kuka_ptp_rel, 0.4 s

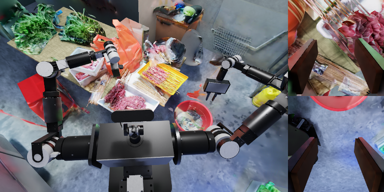R joints 46 46 -51 -94 131 86 40, 336 -531 92, -26 5 -97, -17 -98 0, 36. L joints -36 90 14 -74 -122 87 8, 518 131 183, 11 0 -99, -97 -22 -10, 36. Camera -184 -32 1048, 51 -2 -86, -5 -100 0

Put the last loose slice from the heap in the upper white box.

R: GRIP(36.2)
L: PTP_REL {A1 1.28, A2 8.01, A3 -6.84, A4 -17.66, A5 2.51, A6 -6.07, A7 0.46}
L: GRIP(35.1)
